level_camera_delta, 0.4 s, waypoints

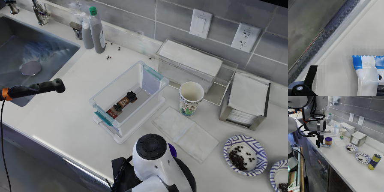R 14 840 192, 0 100 -4, -18 4 98, 88. Camera 851, 0 83 56, 100 0 0

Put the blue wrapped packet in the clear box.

R498495517505500500500
